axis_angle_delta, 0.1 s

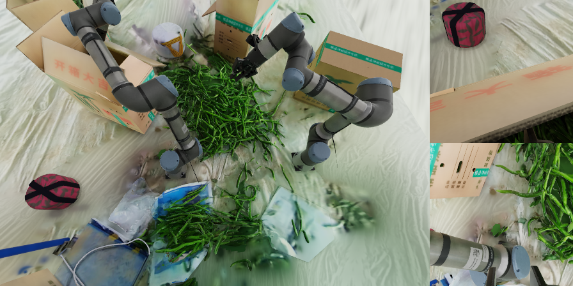R 293 83 557, -6 61 -79, 8 -78 -62, 33. L 499 817 500, -47 53 -71, 71 70 5, 21. Camera -295 231 1208, 37 -5 -93, -6 -100 3

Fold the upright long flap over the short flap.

right position: 0.0 0.0 0.0; rotation: 0.97 0.13 -0.21 0.1; gripper: 3.3
left position: -1.9 0.7 1.8; rotation: -0.65 -0.74 -0.16 0.1; gripper: 2.0
